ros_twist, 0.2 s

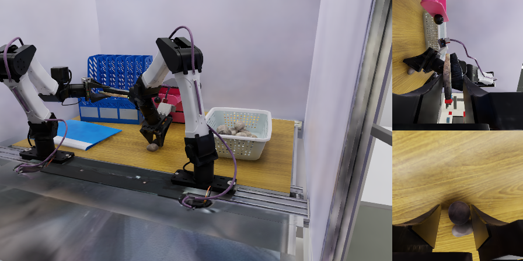R 227 -38 20, 47 -11 -88, -24 -97 -1, 51. L 248 187 207, 58 -82 -3, 2 -2 100, 32. Camera -763 -522 493, 89 28 -36, 31 -95 0

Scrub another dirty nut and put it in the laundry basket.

right_twist: {linear: {x: 0.002, y: -0.002, z: 0.001}, angular: {x: 0.00, y: 0.00, z: 0.00}}
right_gripper: {position: 0.051}
left_twist: {linear: {x: 0.000, y: 0.000, z: 0.000}, angular: {x: 0.00, y: 0.00, z: 0.00}}
left_gripper: {position: 0.000}
